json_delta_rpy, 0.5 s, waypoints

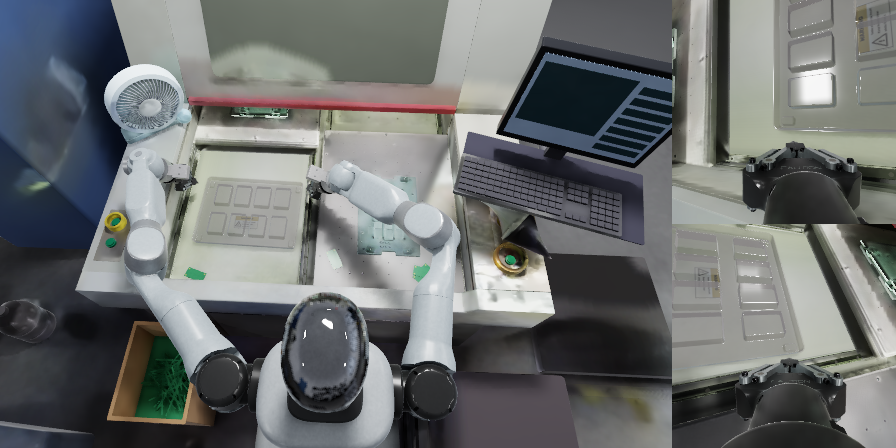R 702 109 59, 39 45 -81, 92 -26 30, 0. L 711 509 59, 41 -16 -90, -91 3 -42, 0. Camera -104 -18 1301, 47 1 -88, 4 -100 1

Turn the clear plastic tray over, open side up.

{"right": {"position": {"x": 6.8, "y": 5.6, "z": -35.5}, "rotation": {"roll": 0.2, "pitch": 0.0, "yaw": -0.2}}, "left": {"position": {"x": 7.9, "y": -7.1, "z": -34.3}, "rotation": {"roll": -0.4, "pitch": -0.1, "yaw": -0.1}}}
